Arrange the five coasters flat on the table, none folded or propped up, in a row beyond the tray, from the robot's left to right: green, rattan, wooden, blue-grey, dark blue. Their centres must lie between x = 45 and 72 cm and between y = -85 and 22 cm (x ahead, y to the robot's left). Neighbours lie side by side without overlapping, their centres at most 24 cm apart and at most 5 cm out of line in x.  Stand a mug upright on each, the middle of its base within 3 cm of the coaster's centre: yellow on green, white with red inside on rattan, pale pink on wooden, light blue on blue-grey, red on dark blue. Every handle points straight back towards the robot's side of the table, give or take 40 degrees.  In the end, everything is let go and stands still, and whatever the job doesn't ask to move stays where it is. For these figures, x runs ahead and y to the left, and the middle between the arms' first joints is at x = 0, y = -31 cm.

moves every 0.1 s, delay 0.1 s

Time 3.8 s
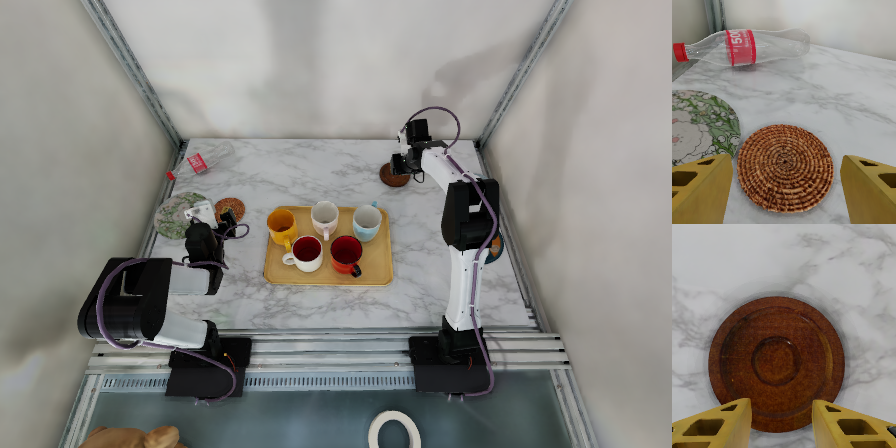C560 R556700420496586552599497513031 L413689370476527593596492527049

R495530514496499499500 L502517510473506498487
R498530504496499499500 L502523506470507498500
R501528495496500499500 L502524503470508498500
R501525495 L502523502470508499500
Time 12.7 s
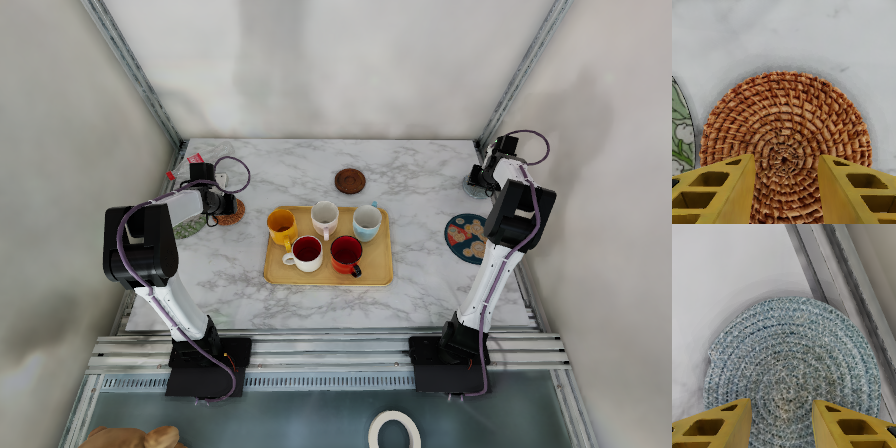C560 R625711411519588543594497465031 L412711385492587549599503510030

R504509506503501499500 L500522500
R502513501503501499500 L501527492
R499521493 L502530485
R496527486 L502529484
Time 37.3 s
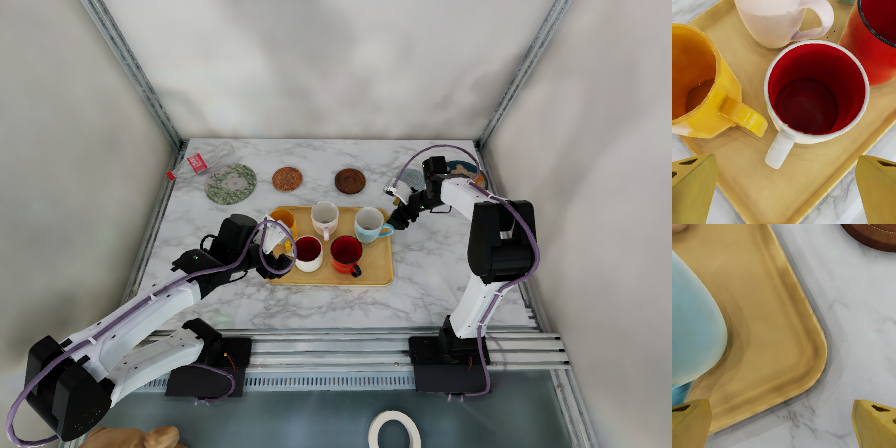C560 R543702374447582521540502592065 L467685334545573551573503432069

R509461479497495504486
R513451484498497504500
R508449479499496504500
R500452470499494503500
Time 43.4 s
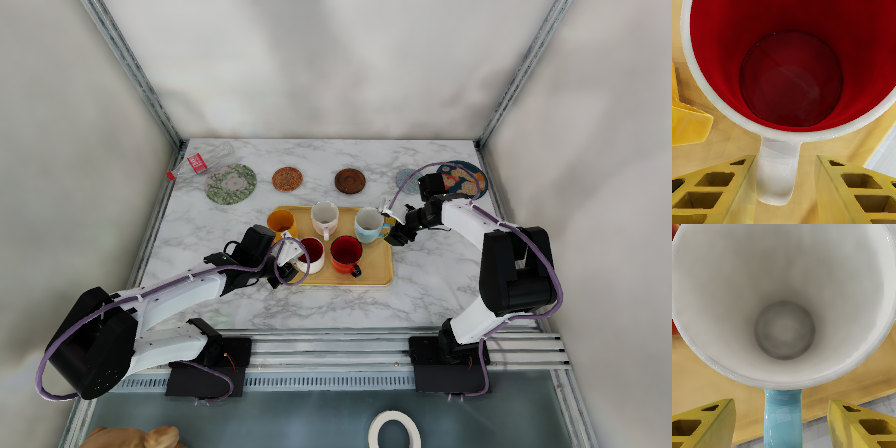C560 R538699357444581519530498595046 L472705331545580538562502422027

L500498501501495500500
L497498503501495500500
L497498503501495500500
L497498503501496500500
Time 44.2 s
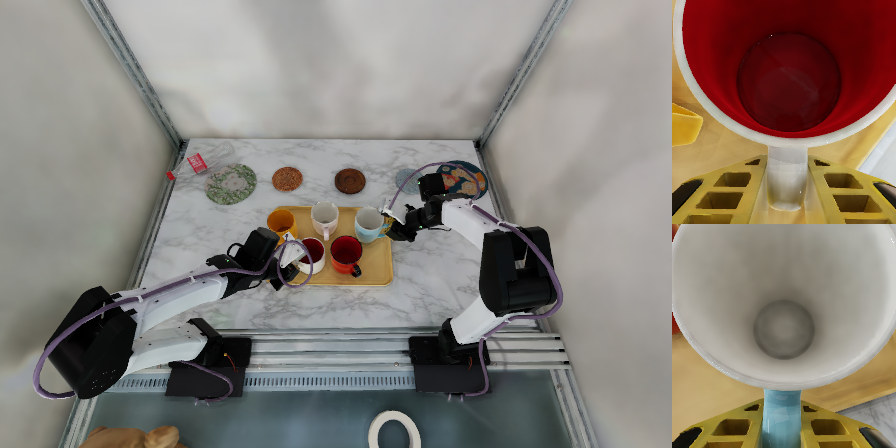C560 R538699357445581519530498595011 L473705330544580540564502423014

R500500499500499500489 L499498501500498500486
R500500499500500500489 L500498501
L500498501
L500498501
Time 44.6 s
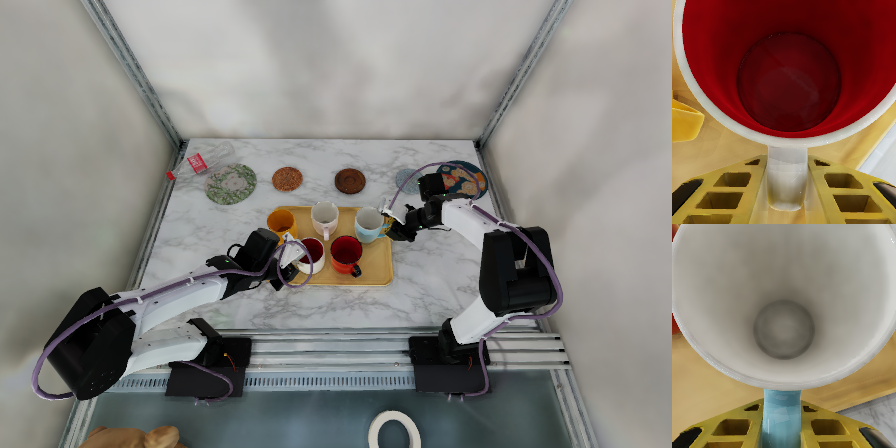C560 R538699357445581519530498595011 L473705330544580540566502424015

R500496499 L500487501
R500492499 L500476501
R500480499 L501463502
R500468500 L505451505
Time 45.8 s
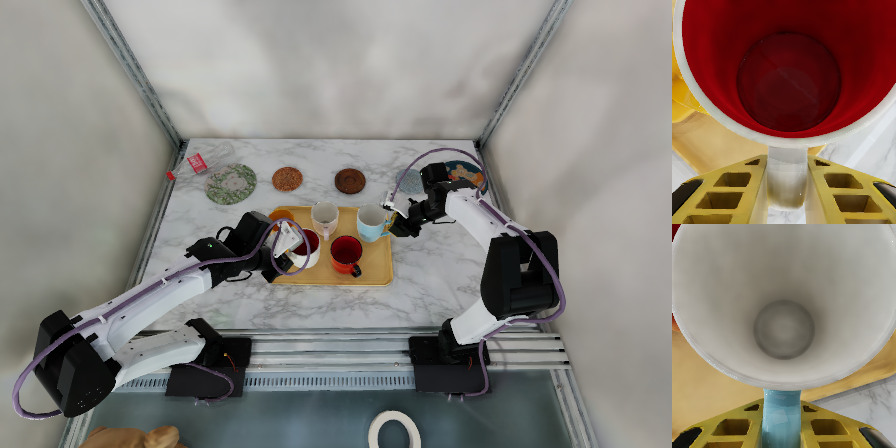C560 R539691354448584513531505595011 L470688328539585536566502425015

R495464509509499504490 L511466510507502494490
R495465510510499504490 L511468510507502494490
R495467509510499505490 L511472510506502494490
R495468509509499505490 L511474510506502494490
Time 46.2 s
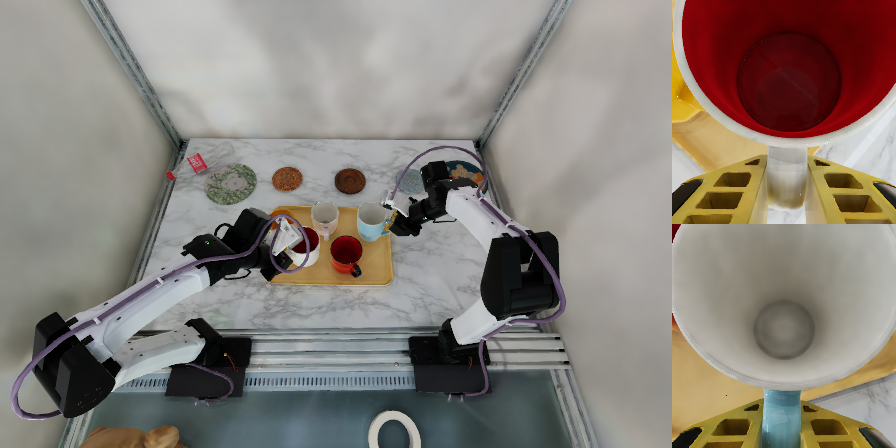C560 R539690355448584513531505595011 L470685328539585537566502425015

R495468509509499505490 L511476509506502494490
R495468509509499505490 L511476510506502494490
R495472508508499504490 L512476510507502494490
R495481505506499504490 L512475511507502494490
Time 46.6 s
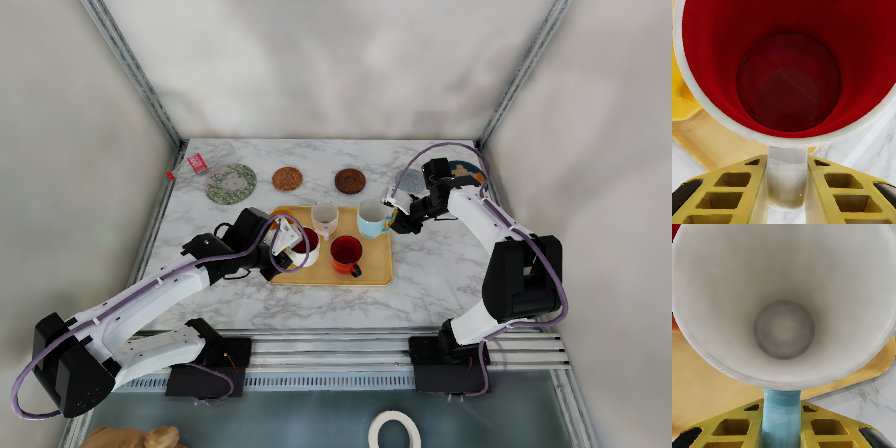C560 R539685356447583516531501595011 L470685328538585536566502425015

R496492501502499503490 L511478510506502494490
R497499499 L509485507505502495490
R498501499 L506493503503502497490
L505496502502501497490
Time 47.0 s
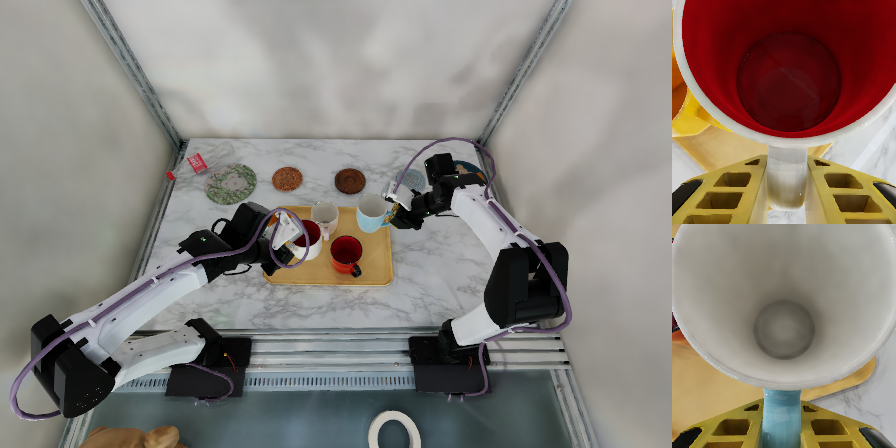C560 R538681357445581519530498595011 L472680330541582540567503425015

L504497501502501498490
R500502500 L503498501
R500502501 L502499500
R500502501
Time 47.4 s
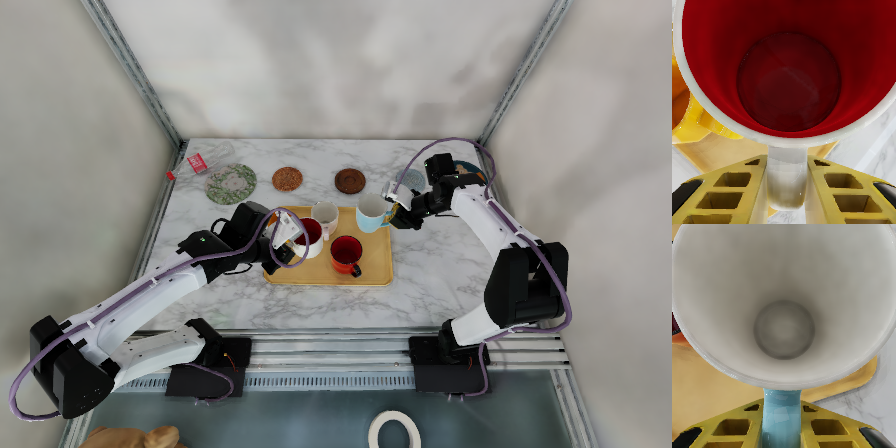C560 R538681357445581519530498595011 L473678331543580541566503425015

R500502500 L500502499
R500502501 L500502499
R500502501 L499503499
R500502501 L499502499
R500502501 L499503499
R500502501 L499502499
L499503499
L499503499
L499502499
L499502499
L499502500
L499503500
L499502500
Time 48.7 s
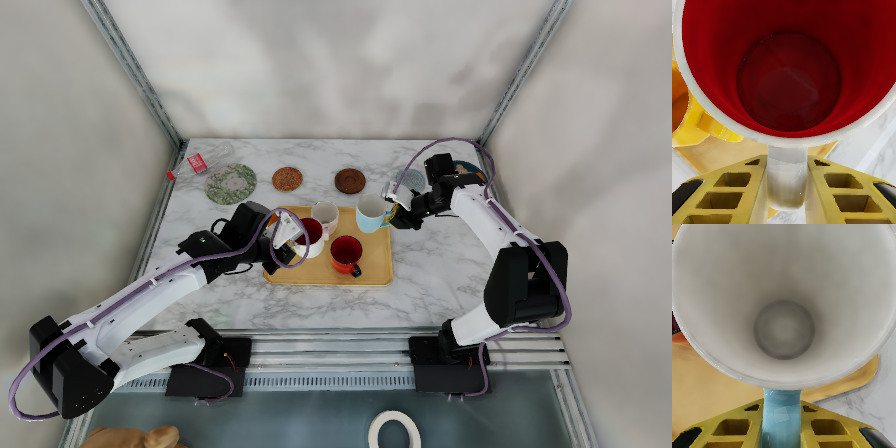C560 R538682357445581518530499595011 L473678331544580541566503425015

L499502500
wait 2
R506499511501507500490 L499492501
R511499521502513500490 L498482503
R517498533503521500490 L496472512499496500490
R523498542504526499490 L495462521500494500490
R529498548505531497490 L493467533500490500490
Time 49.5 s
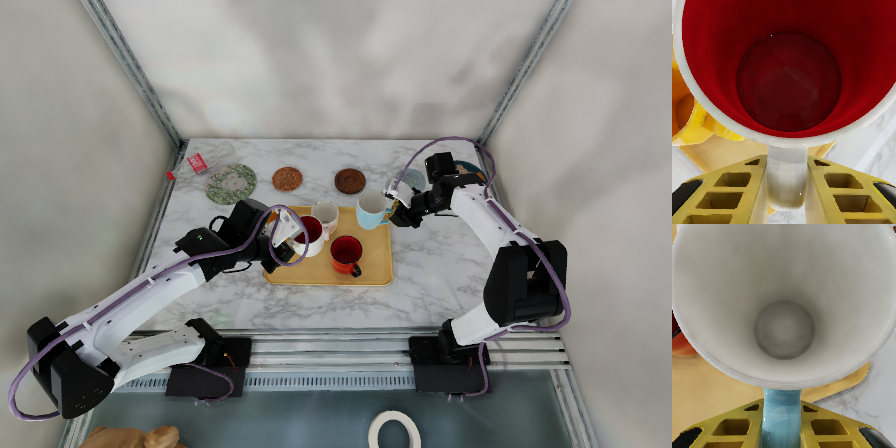C560 R539681360445580523538500593011 L473674332543580542566503425015

R532497551505532497490 L489480539498487501490
R532494553506533497490 L486494540496485502490
R534491555507534497490 L485499542496484503490
R535488556509535497490 L485498544497483502490
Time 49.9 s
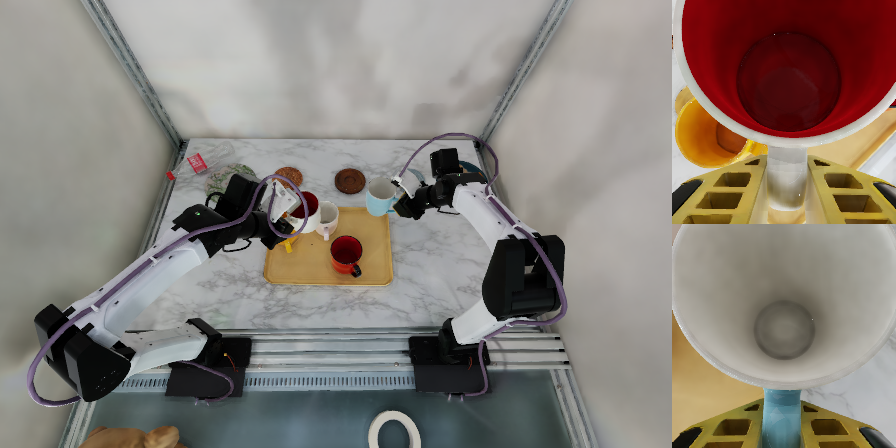C560 R545683370454582535560500580011 L471668344539579547574503433015

R536485557510535497490 L485494548499482501490
R538483557510536497490 L484492550501481500490
R539482558511537497490 L484491552502481500490
R540481558511537496490 L485490554502480500490
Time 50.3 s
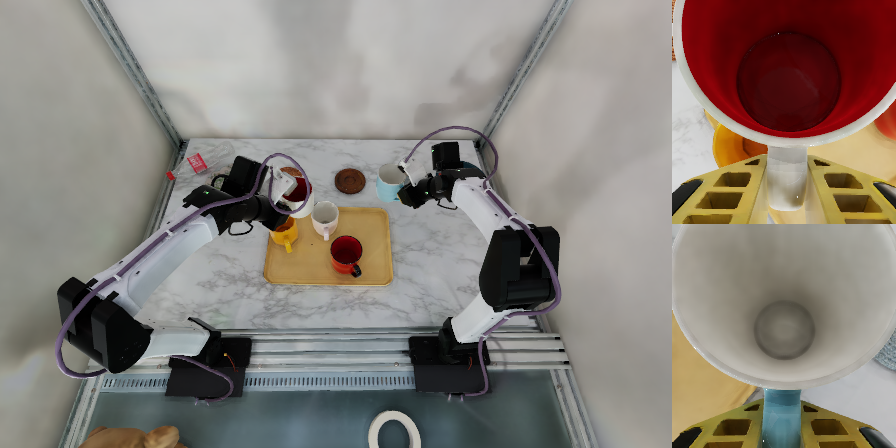C560 R551684381466582546579499561011 L468669356531581549582503443015

R542480557512537496490 L485489555503480500490
R543479556512538496490 L485490556503480500490
R544478555513538496490 L483491555503480500490
R545478554513539496490 L482494555503479500490
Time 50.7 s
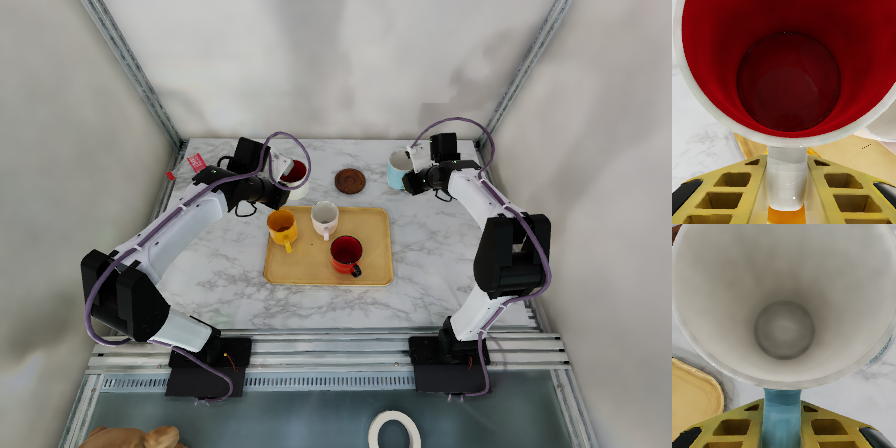C560 R557684392481582553593497537011 L465669370523581553590503456015

R546479553513539495490 L481497554503479500490
R542489546513534495490 L481504552503479500490
R538498538512529495490 L481509551503479501490
R534504531512525495490 L481512549503480501490
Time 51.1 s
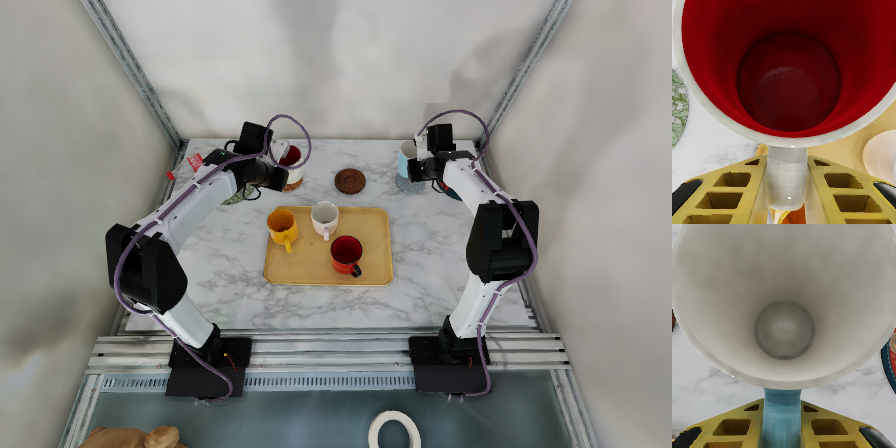C560 R563685402496582557599496512011 L462671384515581556595504470015

R530505526512520494490 L481516548504480501490
R526502523513516494490 L480518547504481501490
R524502519512513494490 L480519545505481501490
R522507515510511494490 L481522543505482501490
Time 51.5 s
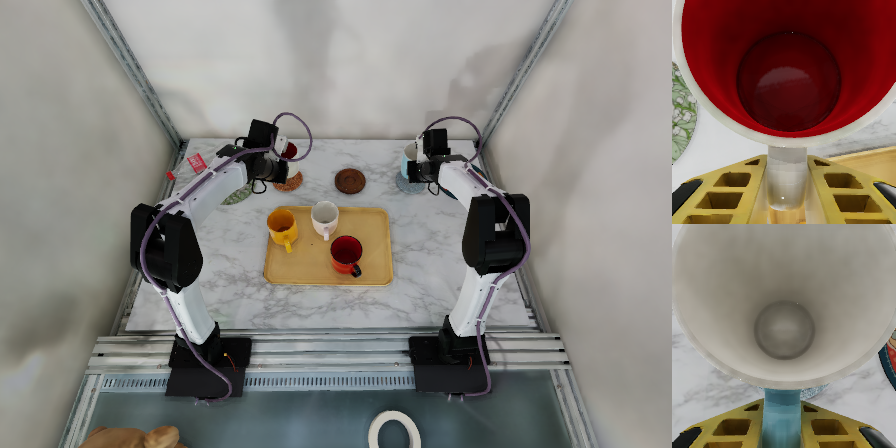C560 R566692405502581558600496503011 L459679395506582557598504483015

R522511511507511494490 L482525540505483501490
R522512509506510493490 L483524536505485501490
R522517500501510493490 L485525530505487501490
R522521493497509492490 L486527524505489502490
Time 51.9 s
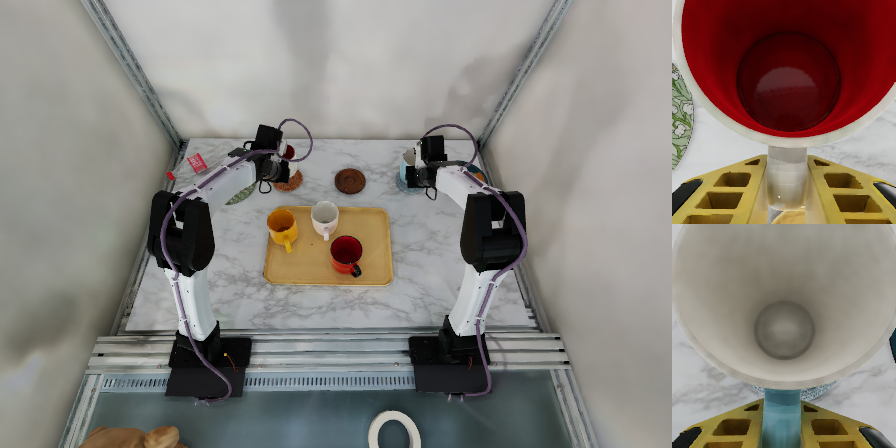C560 R566698405502582557600496502011 L457690403501582557600505492015

R523521491496509492490 L487519519505491502490
R523524489495509492490 L487522514504492502490
R523527486493509492490 L486526509501492502490
R522527486493509492535 L486531507500493503490
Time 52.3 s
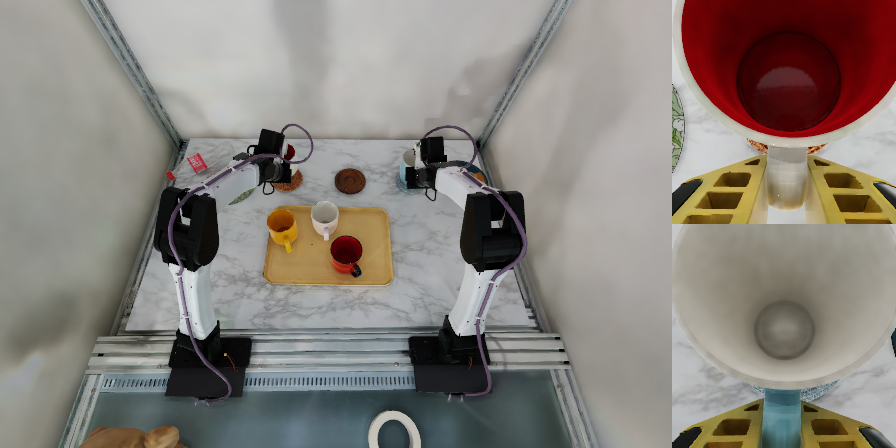C560 R566698405502582557600496502011 L457694407500580561600504495015

R522526486493509492535 L486533506500493503490
R522515485493509492526 L484539495494493504490
R522501485494509492500 L482542486489494506490
R522498485494509492500 L483535487490494505490
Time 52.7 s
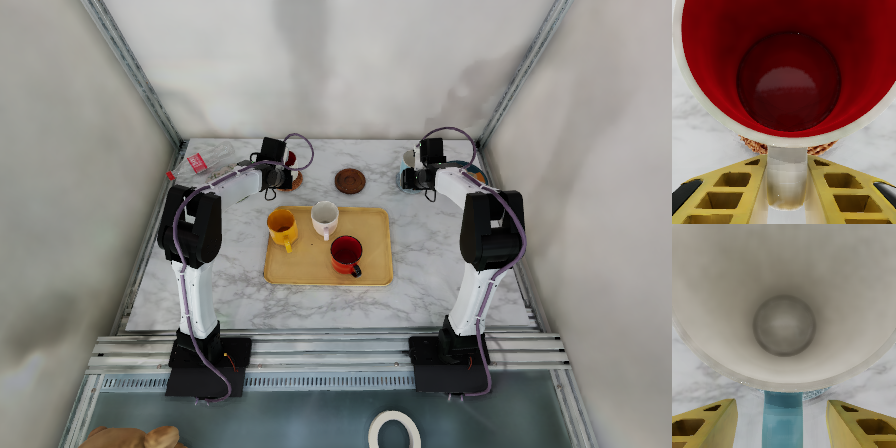C560 R566700404502583556600496502045 L457702406500581559600504495015

R522485485495509492500 L482535483488494506490
R522469487498509492500 L482538479486495506490
R519458484499508492500 L482538479486495506490
R516451480500507492500 L482538479486495506490
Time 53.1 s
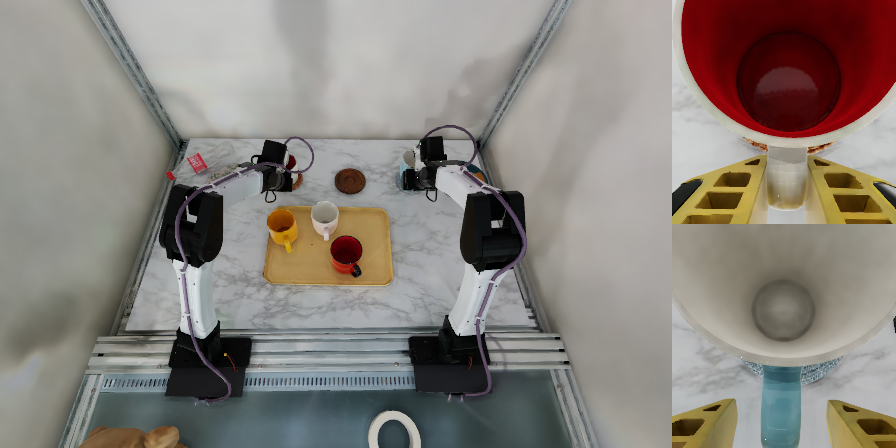C560 R566698402502585552600496502045 L457704406499582558600505495015

R507461470500505493500 L482534478486495506532
R499475461500503493500 L482530478486495506532
R494489455498502493500 L482526478486495506523
R490501451497500493500 L483512477487495506500
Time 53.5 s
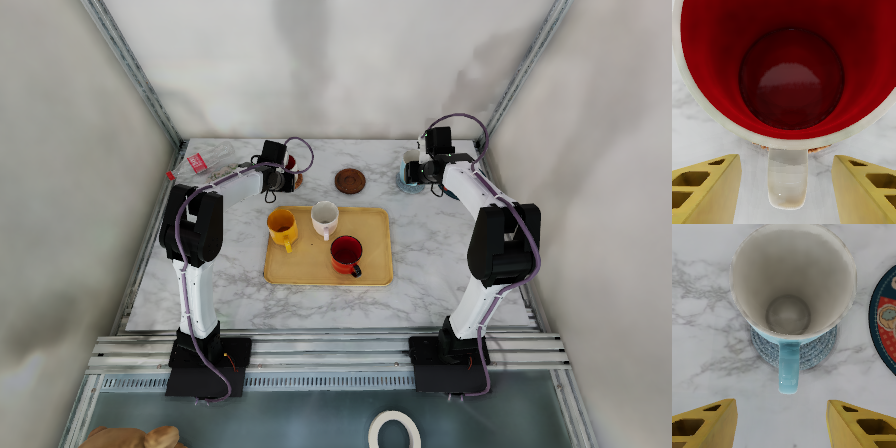C560 R564685397501583556600496504045 L456705405499582557600505495045

R490503453497501493500 L484497477488495506500
R493503455498501494500 L485484478489496505500
R492499458500501494500 L489471475492495504500
R492498458501501494500 L492460472495494503500
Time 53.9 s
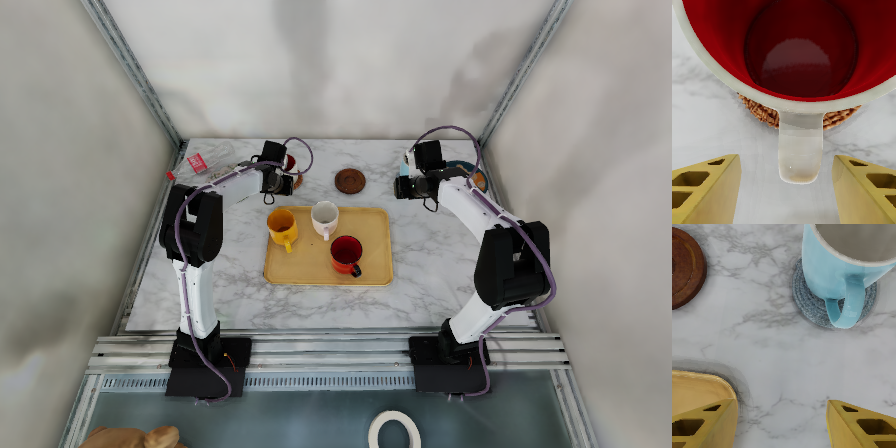C560 R554685384496584554599497513045 L455705401497586551600506496045

R492499460502501494500 L495458468497493503500
R492499461502501494500 L498467460497491503500
R494500462502502494500 L503481450496489503500
R495500464502502494500 L502494443495488504500
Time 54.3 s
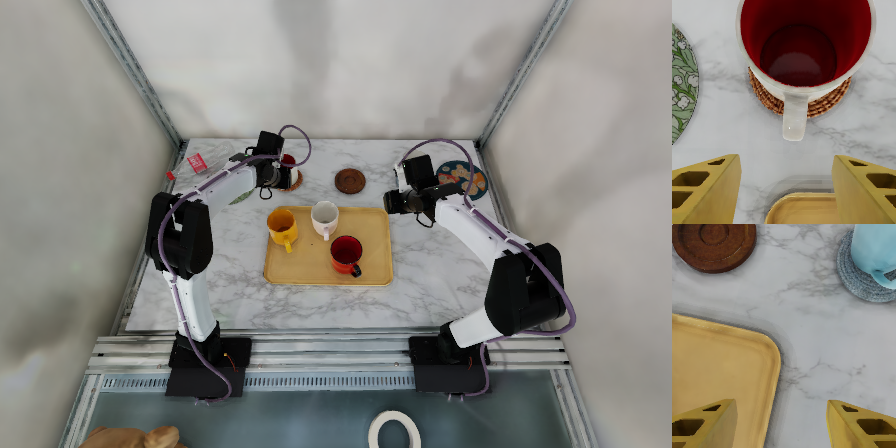C560 R545683371489584554598499522045 L456691397496583555600504501045

R495501463502502494500 L500500441494487504500
R495502462502502494500 L498498444495486504500
R497503463502503494500 L496495447497485504500
R498504463501503493500 L496493447498485505500
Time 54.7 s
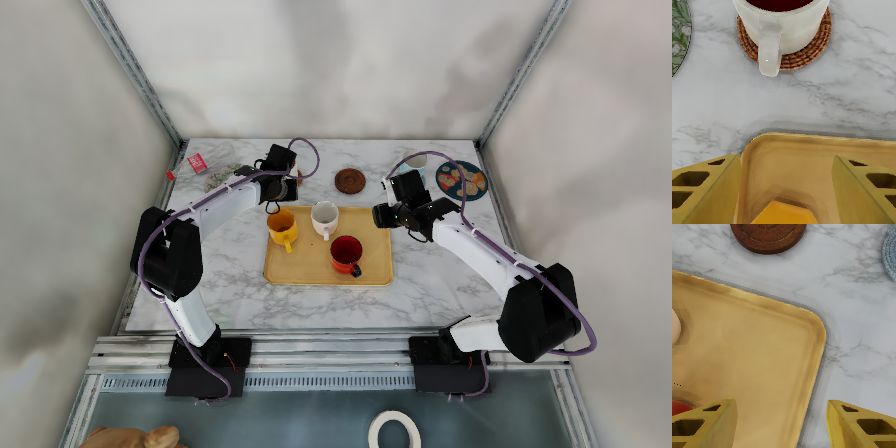C560 R535681360482582554595500531045 L462688383493583555600503508045

R499505463501504493500 L494493446498484505500
R500507463501504492500 L493495447497484506500
R501508463501504492500 L491495446497484506500
R501507464501504492500 L489496445497484507500
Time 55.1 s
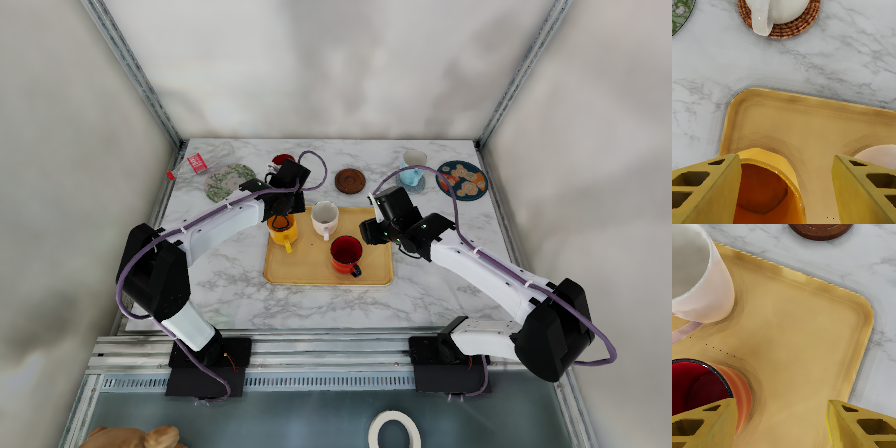C560 R526680348476581553592502539045 L467683370491581557599499517045

R502507466502504493500 L488496445498484507500
R504507468502505493500 L486496449498485508500
R507508473502506493500 L482498456498485509500
R510507479503507492500 L479499462498486510500
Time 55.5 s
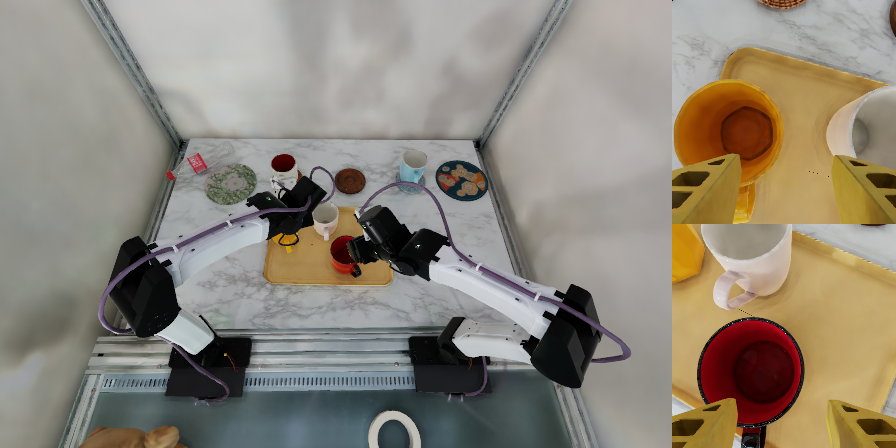C560 R517679336470581550588504547045 L472680358488580558597496525045

R513508484504507492500 L477500467498488510500
R516507490504508492500 L477498472498490510500
R518507493504508492500 L476498479498492510500
R519507496505509492500 L475499484497494511500
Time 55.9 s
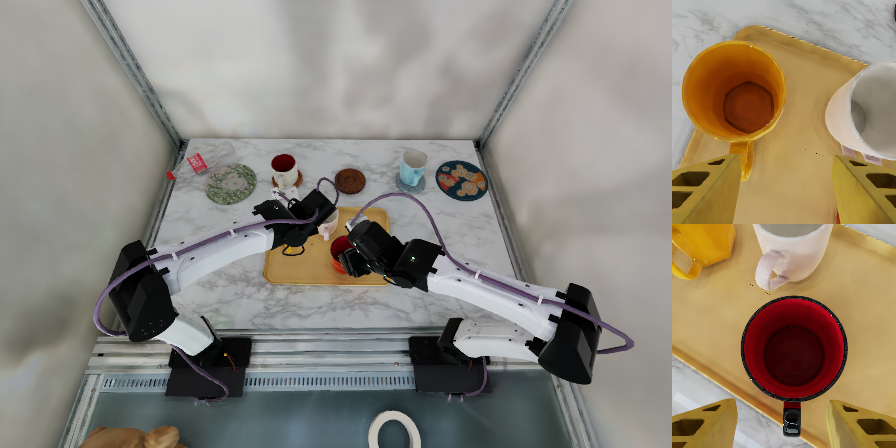C560 R512679329468581548586505550045 L474679351484580558594495533045

R519506497505508492500 L475499487497495511500
R519506499505508492500 L477499488498496511500
R520506500505508492500 L478498489498497511500
R519505500506508493500 L479498490498497511500
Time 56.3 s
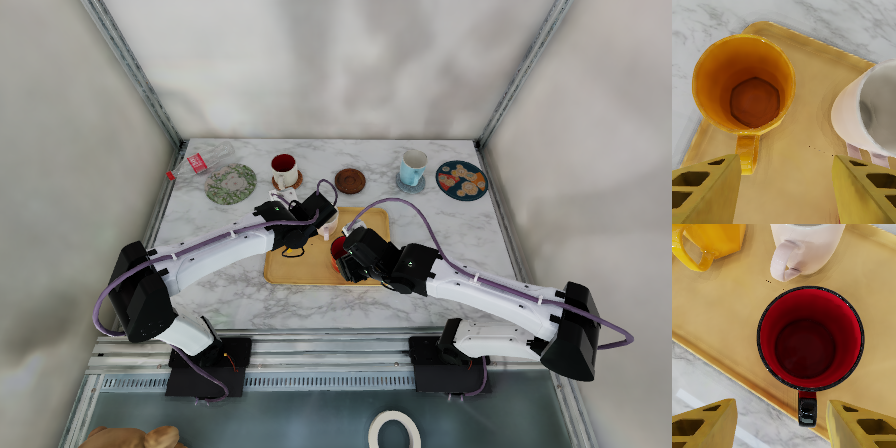C560 R511679326467582548586505551045 L473679350482580557593496535045

R519505500506508493500 L480499490497498510500
R520505503506508493500 L484499491497499508500
R523505506506509492500 L488499493497500506500
R524505508506509492500 L492500494498500504500
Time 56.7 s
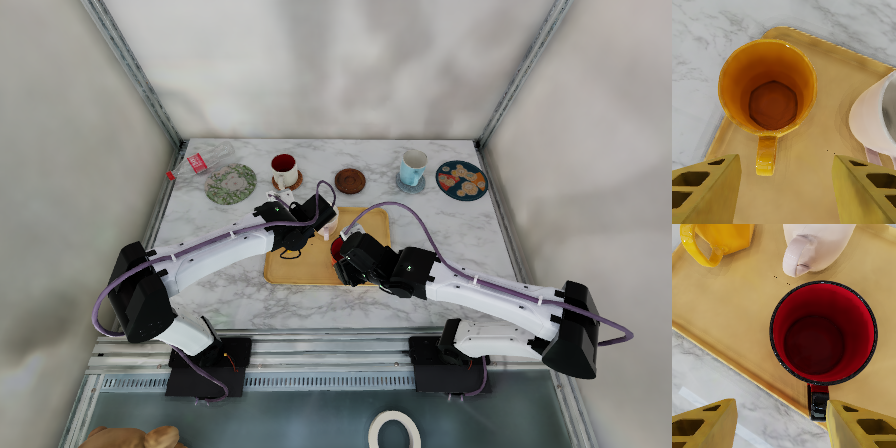C560 R509679324466581547585505552045 L469679349476579556593501537045

R524505507506509492500 L496501496
R523505507506508492500 L499501498
R523505507506508492500
R521504507505507493500
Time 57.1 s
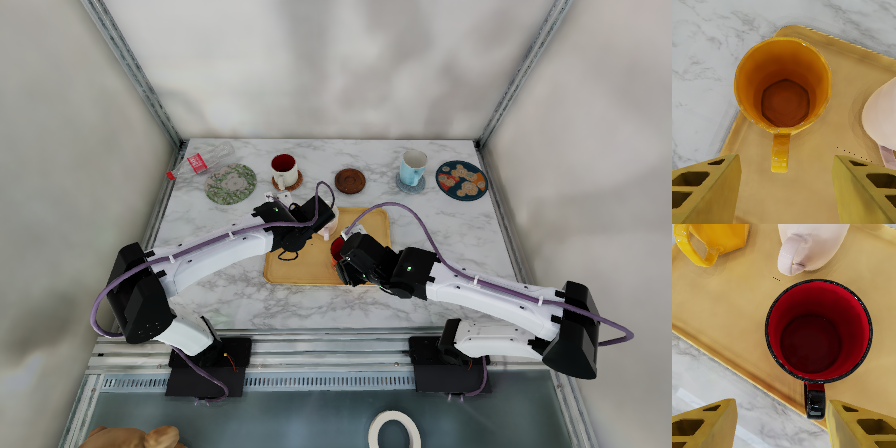C560 R511680324468582548586504550045 L467679347474579555593505537045

R517503507505506494500
R511500507504505496500
R507499506504504497500
R504499505503502498500
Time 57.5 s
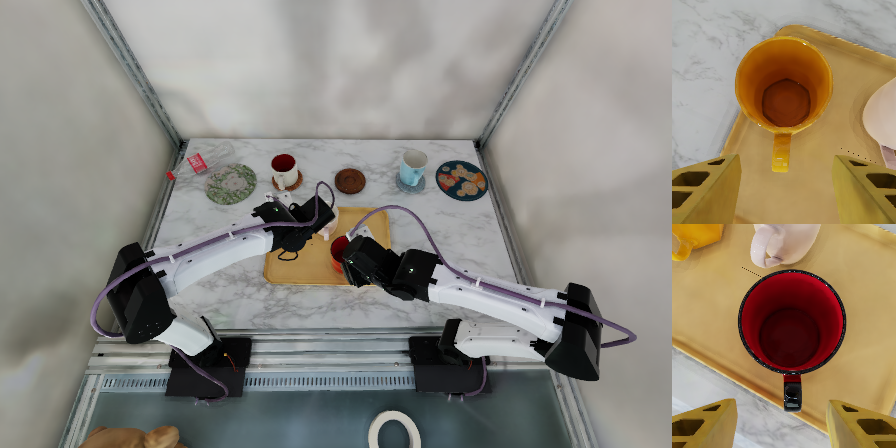C560 R515681325474582552588498547045 L467679347474579555593505537045

R501499503
hold
hold
hold
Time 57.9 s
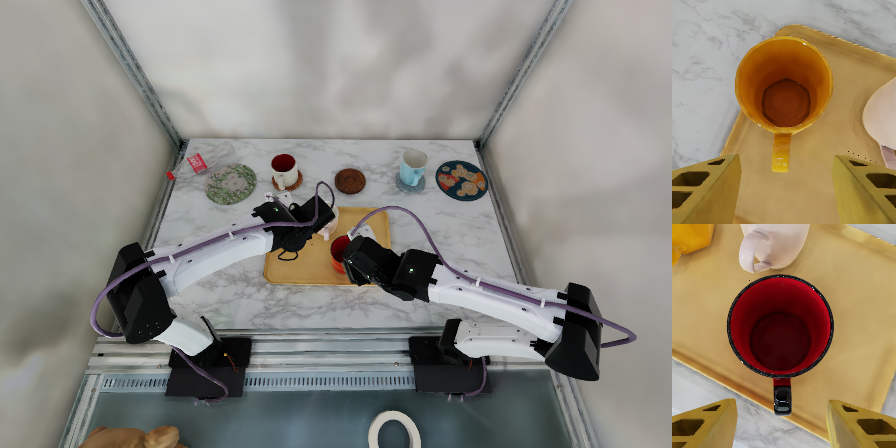C560 R516680325476581554589496545045 L467679347474579555593505537045

hold
R500515497 L501515499
R502529495499498501500 L500530498
R502533495 L499537497499501500500
R495530500501497504500 L499543498
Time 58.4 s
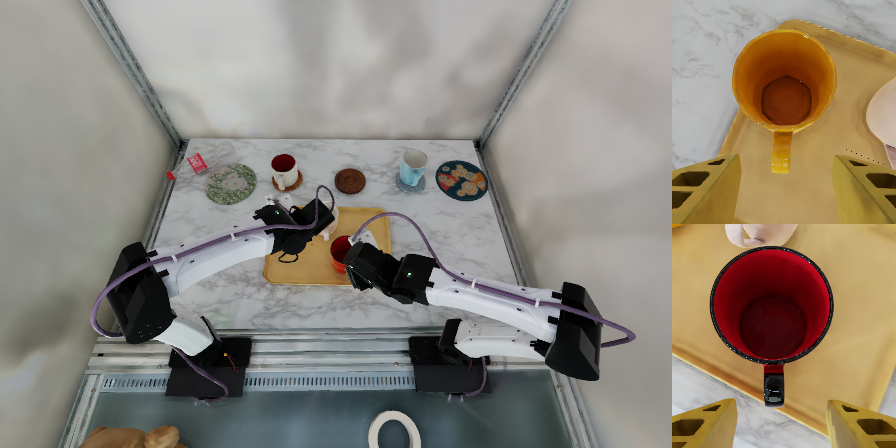C560 R519688324480583552589493545045 L467683346473579555593506537045

R487525505503496508500 L501544503
R485522506503496508500 L502541504501502499500
R482519509502496507500 L500537508
R478515514502497507500 L500532512
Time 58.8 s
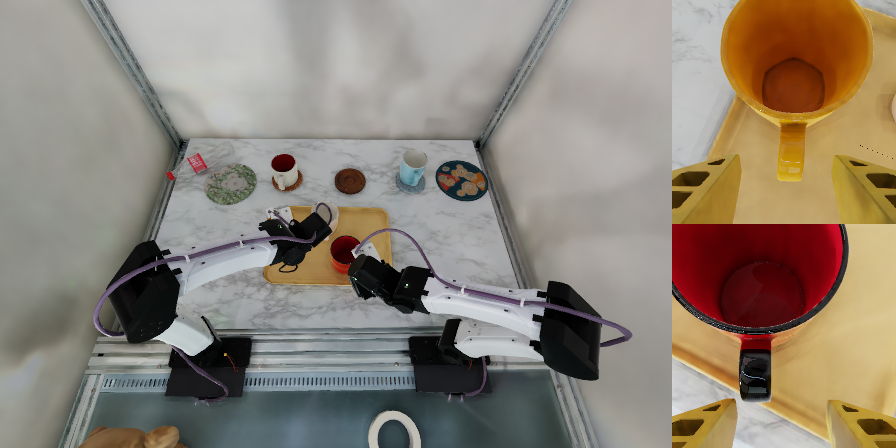C560 R521698323480583552588492547045 L466693346474579555593505537045

R480508512501497507500 L499525511
R485504509501498507500 L498519507
R487499506500498507500 L498515503497502501500
R489499504500498506500 L497514500497502502500
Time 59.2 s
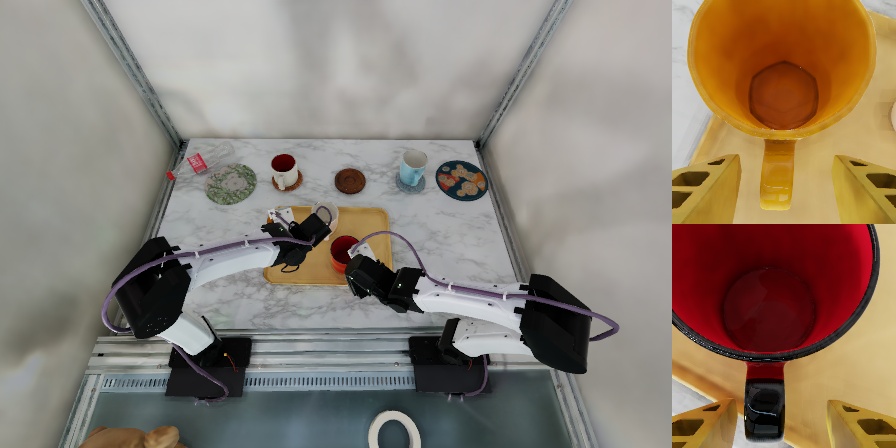C560 R518702325478582553588493547045 L467697349476578557593502537045

R491500503499498504500 L496515499496502502500
R492501502499498504500 L496515498496502503500
R493501502499498503460 L496513498496501502460
R495501501499499502460 L498509498497501502460
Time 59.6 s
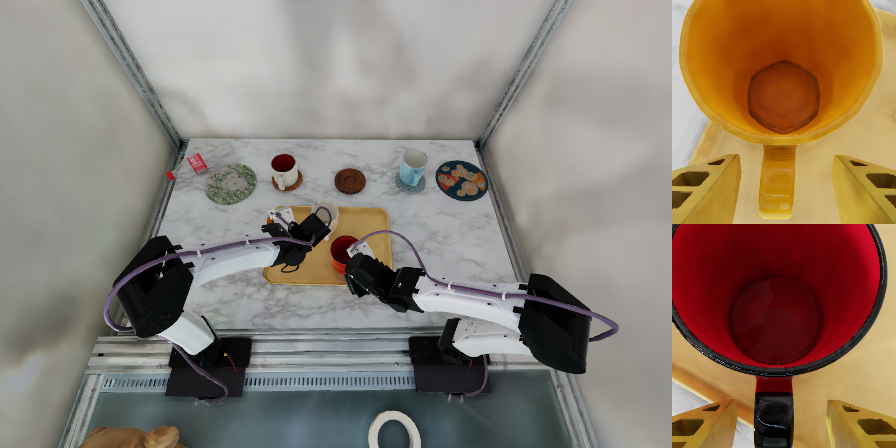C560 R516701326475581553588495548035 L466699349475579557593503536034

R497501500500499501475 L499504499499501500476
R499501500500499500487 L500503499499500500486
R500501500500499500487 L500503499499500500486
R500501500500500499487 L499503499499500500486
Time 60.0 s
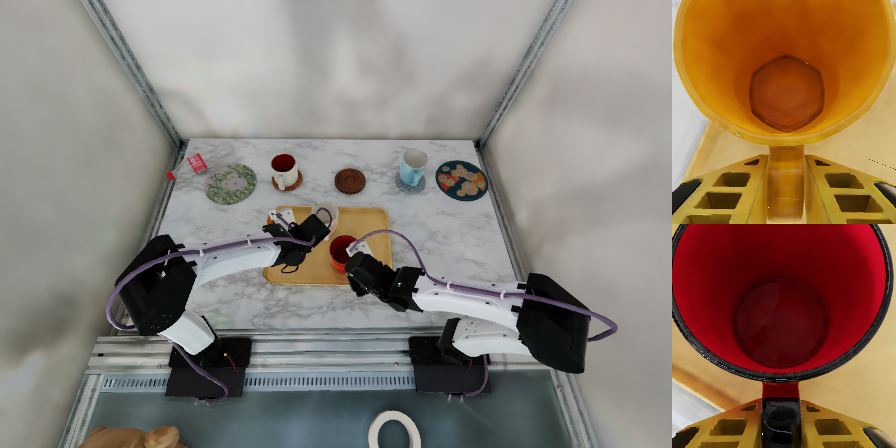C560 R515701326473581553587497549014 L466700349475579556594505535015

L500503499
L499503499
L499503499
R501501499 L500503499
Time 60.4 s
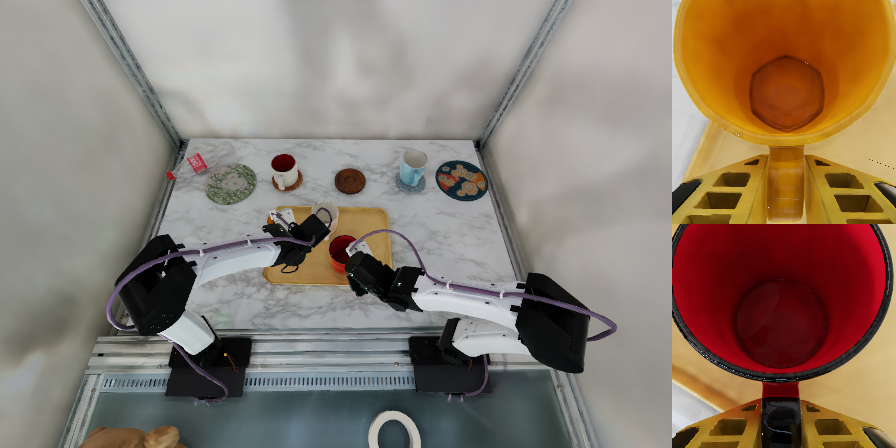C560 R515701326473580553587497549014 L466700349475579556594505535015

R501491499 L499493499
R501482499 L499483499
R502470500 L500471499
R501458500 L500459500
R500449501 L500449500
R496440504503500505490 L500439504505499499490
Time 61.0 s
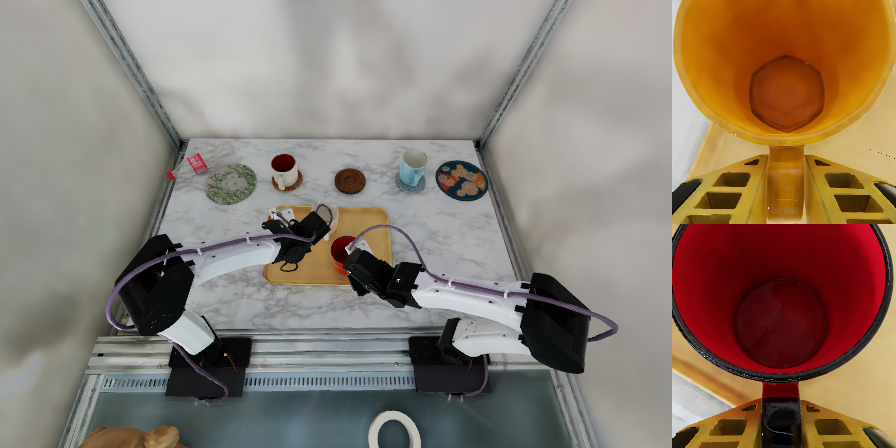C560 R517699325478584550587494549014 L466698347475582551594508534015

R494448505504501507490 L499445506507498498490
R494460505505501507490 L499453507509498498490
R497473503504501506490 L497463506508498498490
R497476503504501505490 L497468505508498499490
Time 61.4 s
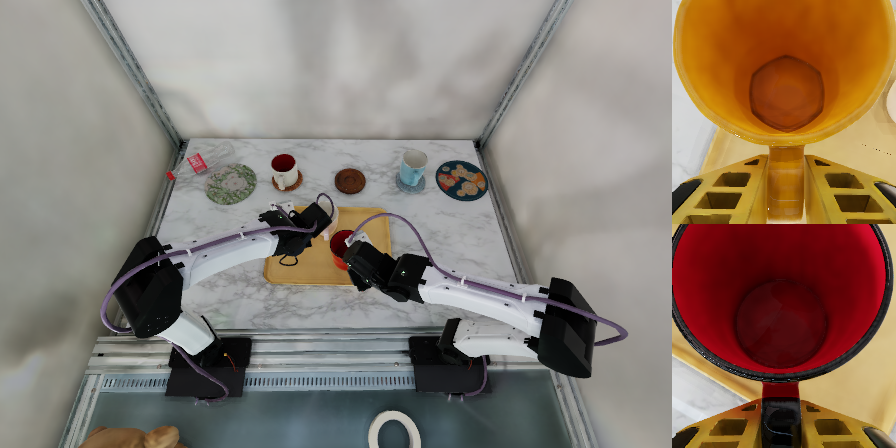C560 R517691325478584549587494549014 L467692347475583550594508533015

R494474505505501507490 L499467507509498498490
R492473506506501508490 L500466509510498497490
R492474507506501508490 L501469509510498497490
R493479507505501506490 L499477508508498499490
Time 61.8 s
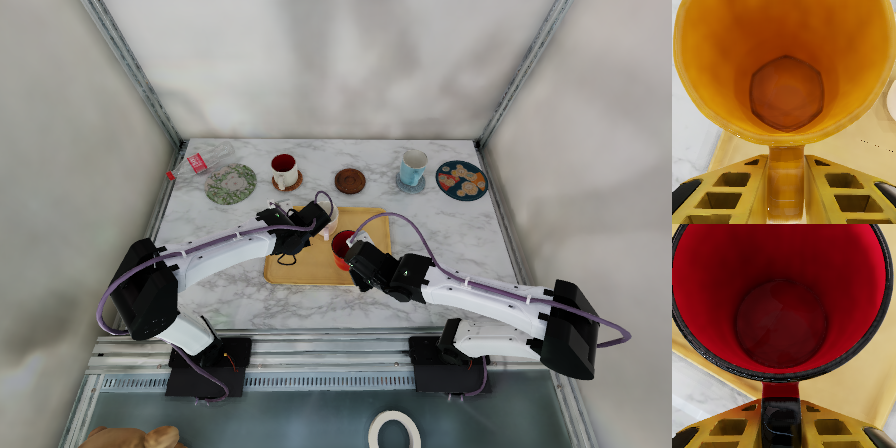C560 R517689325477584549587495549014 L466688347476583551594507533015

R496489505503501503490 L498489505505498501490
R499497503 L498498502502499502490
R500500502
R500500502 L500502501
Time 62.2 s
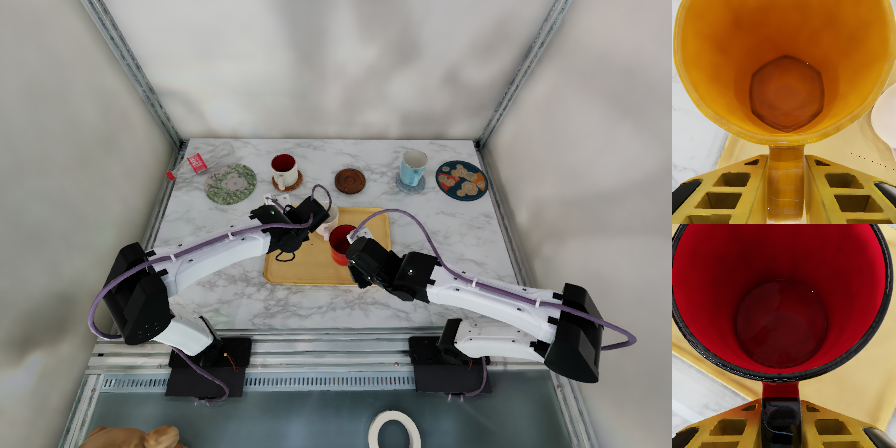C560 R516685325474582551587497549014 L466683349475580555594505535015

R500500503 L500502501
R500500502 L501502500
L501502500
L501502500
